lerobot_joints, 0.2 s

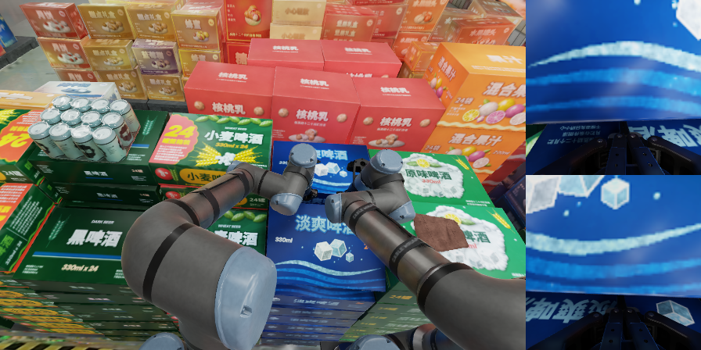R joints -81 -87 -124 -45 91 12, 492 -298 1065, 23 6 -97, -4 -100 -7, 0. L joints -114 -105 -105 -47 90 -20, 505 -120 1063, 22 -10 -97, -7 -99 9, 0. Camera -88 29 1857, 67 -1 -74, 1 -100 2
{"right_j1.pos": -80.7, "right_j2.pos": -87.4, "right_j3.pos": -123.9, "right_j4.pos": -44.9, "right_j5.pos": 91.0, "right_j6.pos": 12.2, "right_grip.pos": 0, "left_j1.pos": -113.7, "left_j2.pos": -104.7, "left_j3.pos": -104.5, "left_j4.pos": -47.1, "left_j5.pos": 89.7, "left_j6.pos": -20.4, "left_grip.pos": 0}

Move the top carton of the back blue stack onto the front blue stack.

{"right_j1.pos": -80.5, "right_j2.pos": -87.7, "right_j3.pos": -125.2, "right_j4.pos": -44.5, "right_j5.pos": 91.2, "right_j6.pos": 12.4, "right_grip.pos": 0, "left_j1.pos": -114.0, "left_j2.pos": -104.8, "left_j3.pos": -105.5, "left_j4.pos": -47.1, "left_j5.pos": 89.6, "left_j6.pos": -20.5, "left_grip.pos": 0}
